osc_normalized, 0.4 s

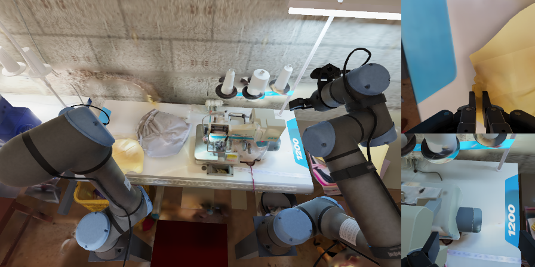R 372 -409 427, 48 0 -88, 1 -100 1, 87. L 412 507 34, 0 0 -100, -19 -98 0, 9. Camera -145 7 1018, 56 -4 -82, -3 -100 3

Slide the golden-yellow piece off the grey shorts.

[0.000, 0.000, 0.000, 0.000, 0.000, 0.000, -0.99, -0.004, 0.150, -0.018, 0.011, 0.005, -0.054, 1.00]
